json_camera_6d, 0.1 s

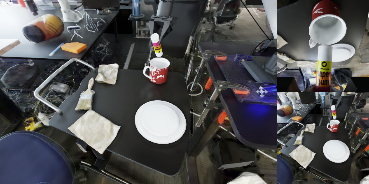R 67 -200 522, -18 94 27, 92 26 -30, 27. Camera 438, 0 -71 -70
{"arm": {"position": [0.067, -0.200, 0.522], "rotation": [0.354, -0.196, 0.915, 0.918, 0.262, -0.299], "gripper": 0.027}}

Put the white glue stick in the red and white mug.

{"arm": {"position": [0.073, -0.219, 0.506], "rotation": [0.300, -0.096, 0.949, 0.922, 0.287, -0.262], "gripper": 0.015}}
